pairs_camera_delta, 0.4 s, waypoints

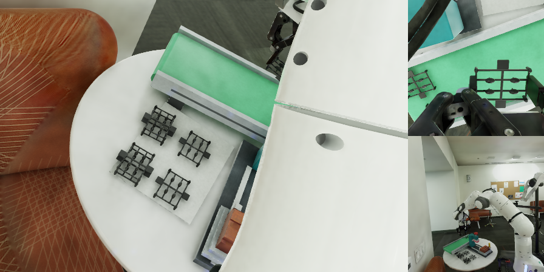R 147 -114 978, -40 59 70, -75 -65 12, 62. Camera 702, 40 -60 -69

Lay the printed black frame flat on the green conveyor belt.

position x=+14 y=+10 z=+80 rotation rx=+4.5 ry=-8.8 rz=-10.0 grip=-41
